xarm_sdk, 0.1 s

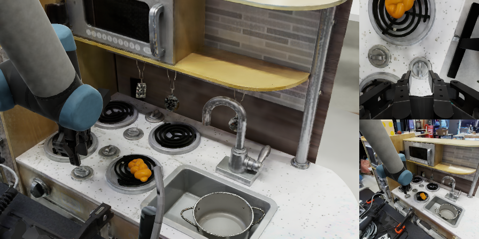R 538 132 64, 6 0 -100, -95 -30 -5, 29. Camera 13 -504 693, 68 47 -56, 57 -82 0
arm.set_servo_cartesian([537.8, 131.6, 64.3, -176.9, -1.0, -72.4])
arm.set_gripper_position(292)

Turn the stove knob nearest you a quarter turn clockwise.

arm.set_servo_cartesian([540.6, 132.2, 46.9, -180.1, 0.0, -73.3])
arm.set_gripper_position(212)
